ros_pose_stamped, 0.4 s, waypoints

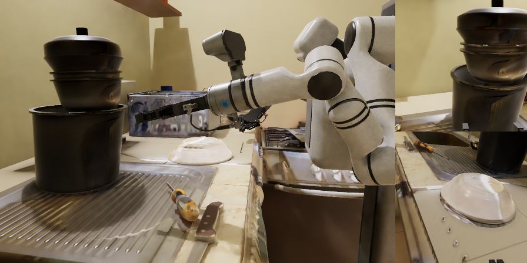R 281 -258 55, 46 72 -51, 88 -42 21, 5. L 430 327 182, 94 -25 -25, -25 -97 1, 62. Camera 213 907 262, 20 -96 -18, -98 -20 -1
right_pose: {position: {x: 0.2808, y: -0.2582, z: 0.0551}, orientation: {x: -0.706, y: -0.508, z: -0.459, w: 0.181}}
right_gripper: {position: 0.0049}
left_pose: {position: {x: 0.4296, y: 0.3270, z: 0.1820}, orientation: {x: 0.783, y: -0.098, z: 0.609, w: 0.083}}
left_gripper: {position: 0.0620}

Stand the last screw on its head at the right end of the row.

right_pose: {position: {x: 0.2724, y: -0.2698, z: 0.0317}, orientation: {x: -0.701, y: -0.384, z: -0.552, w: 0.236}}
right_gripper: {position: 0.0006}
